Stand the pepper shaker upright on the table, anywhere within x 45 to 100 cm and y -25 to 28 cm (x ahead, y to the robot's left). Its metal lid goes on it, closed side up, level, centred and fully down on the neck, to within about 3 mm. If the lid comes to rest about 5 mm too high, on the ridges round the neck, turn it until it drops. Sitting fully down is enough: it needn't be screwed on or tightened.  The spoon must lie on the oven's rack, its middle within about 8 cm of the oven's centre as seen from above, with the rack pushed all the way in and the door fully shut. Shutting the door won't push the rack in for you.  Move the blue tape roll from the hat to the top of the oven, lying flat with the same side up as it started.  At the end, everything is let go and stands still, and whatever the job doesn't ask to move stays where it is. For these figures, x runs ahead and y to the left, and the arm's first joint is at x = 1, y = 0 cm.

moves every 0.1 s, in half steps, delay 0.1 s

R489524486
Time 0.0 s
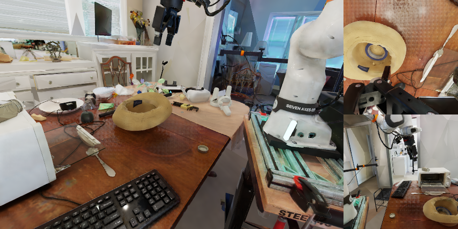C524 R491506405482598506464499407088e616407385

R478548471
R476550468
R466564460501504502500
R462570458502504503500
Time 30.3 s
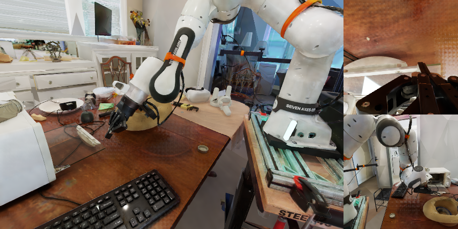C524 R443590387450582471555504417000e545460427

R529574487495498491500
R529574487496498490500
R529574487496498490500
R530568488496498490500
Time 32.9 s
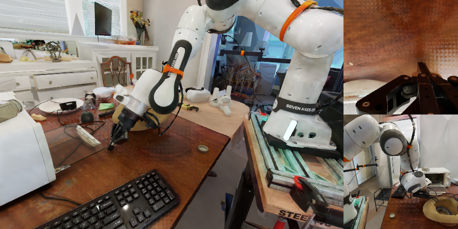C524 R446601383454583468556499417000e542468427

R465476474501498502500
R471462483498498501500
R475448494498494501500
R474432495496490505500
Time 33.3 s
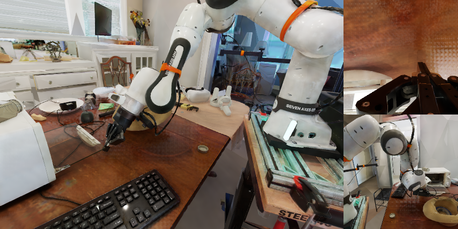C524 R443599380455583467558500419000e541467426

R469412491495484510500
R463400485492478514500
R459392479491476515500
R456392471489476516500
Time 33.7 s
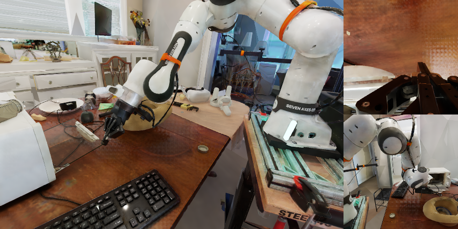C524 R442591380458582461566499425000e546465432

R452398461489476516500
R451408455486476516500
R447420448486478516500
R439428444485478514500
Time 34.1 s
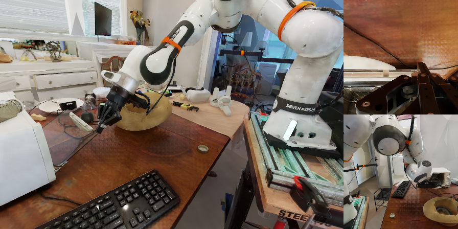C524 R439577378460578453576499435000e551464439

R435436437484482512500
R437452440486484508500
R439466444490488506500
R439474446491490505500
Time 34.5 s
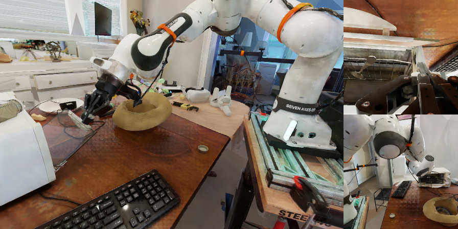C524 R433566371461574445582500443000e552465441

R435484441493494504500
R432488436492496503500
R430496433494500501500
R433502438
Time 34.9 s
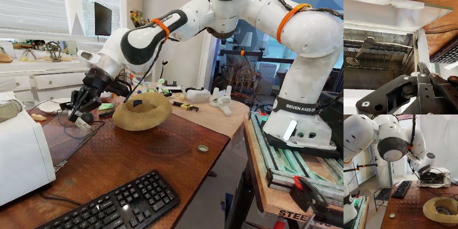C524 R426561362463572442585501447000e548468437

R442506449494504499500
R450512458494504499500
R456518466495506496500
R460520473495508496500
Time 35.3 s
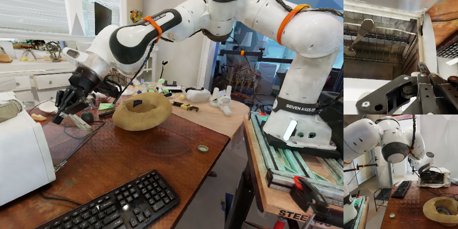C524 R420559355463571440586502449000e544471432

R462520477495508496500
R465520477497508495500
R471518480497508495500
R472518482498508497500
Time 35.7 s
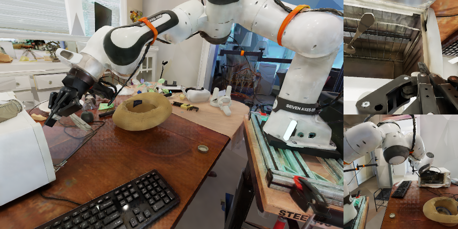C524 R417560352463571440586502449000e542473430

R472516482498506497500
R472516482497506495500
R474516485497508495500
R478516488497508495500
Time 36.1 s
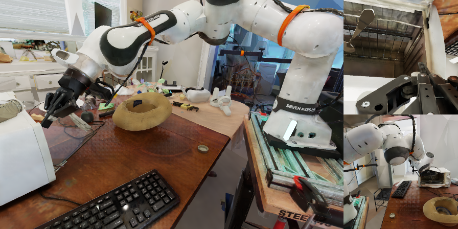C524 R415560350463571440586502449000e540474427

R482516490497508495500
R485516491498508497500
R486516492498506497500
R486514492498506497500
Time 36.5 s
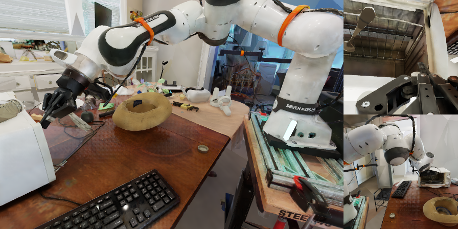C524 R414560350463571440586502449000e540475427

R486512492498506497500
R490508495
R492504498
R496500500
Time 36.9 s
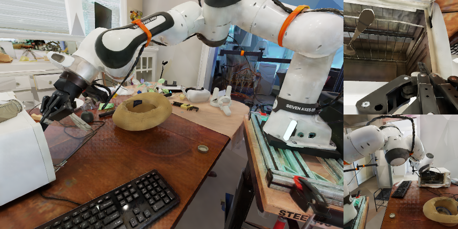C524 R413562349463571441585500447000e539476425

hold
hold
hold
hold
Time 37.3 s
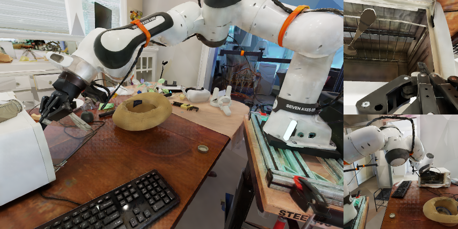C524 R412562349463571441584500446000e539476425

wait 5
R521496522
R539492544
R557488566
R572480575
R579474574
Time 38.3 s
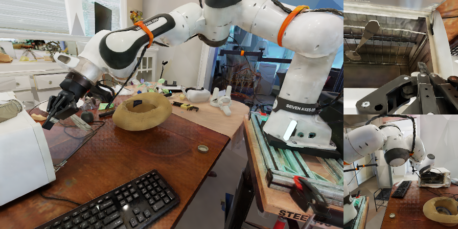C524 R415563355462571441583498445000e541475429

R584474571502494503500
R586478567502494503500
R583482559503492505500
R583488559505492504500
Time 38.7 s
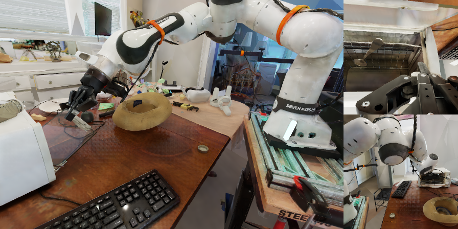C524 R424562368462570440583497444000e549471439

R582494560505492504500
R578496558505494504500
R573514554505494504500
R568528549504494507500
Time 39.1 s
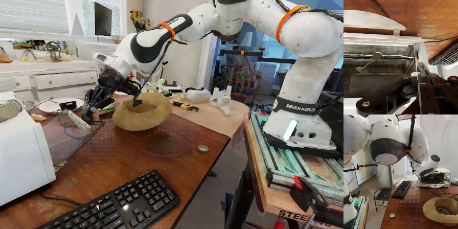C524 R433563378462571440583497444000e557469448

R555530536504492507500
R537544517504492507500
R519550500504494507500
R504552488503494508500
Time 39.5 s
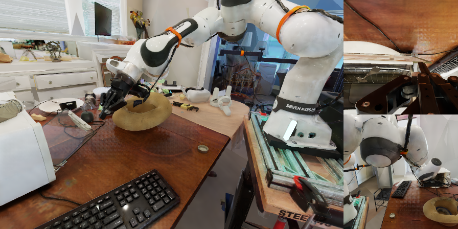C524 R441569385463572441583497444000e562470452

R499544484503494508500
R492536484503494508500
R488530489503496508500
R483526492503496508500
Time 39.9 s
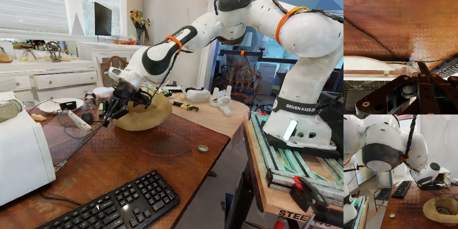C524 R443576384463571440583497445000e561473452

R484524493503496508500
R484522493503494508500
R484522493503494508500
R482522494504496507500
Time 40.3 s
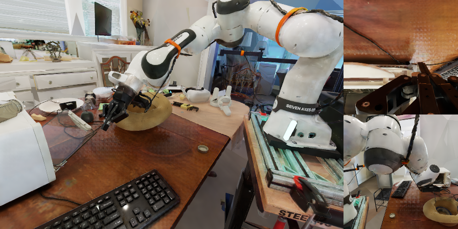C524 R442579383463571440583497445000e560476452

R485520495504496507500
R485514495504496507500
R485508495504494507500
R486504497503494508500
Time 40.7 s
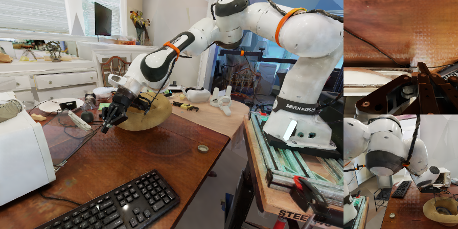C524 R442581383463571440583497445000e559477452

R489502497503494508500
R489502497501496506500
R491502496503496505500
R491500496503496505500
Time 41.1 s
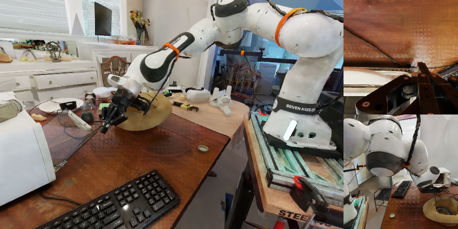C524 R441582383463571440584498445000e559478451

R492500495
R495498496
hold
hold
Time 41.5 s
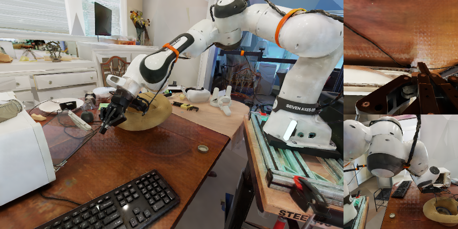C524 R440582382463571441585500447000e558479451

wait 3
R492502486
R481504474
R471494461
R465482456
R465464458
